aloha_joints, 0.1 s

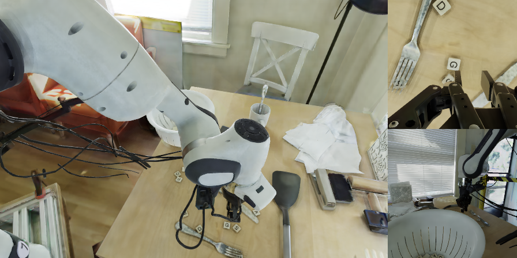R joints 1 30 -14 -119 12 146 13, 558 -140 53, -3 0 -100, 57 82 -2, 30. Camera 328 -348 688, 35 63 -70, 87 -50 -2
[0.011, 0.527, -0.252, -2.083, 0.207, 2.556, 0.235, 0.35]

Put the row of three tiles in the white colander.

[0.017, 0.483, -0.273, -2.147, 0.232, 2.593, 0.300, 0.35]
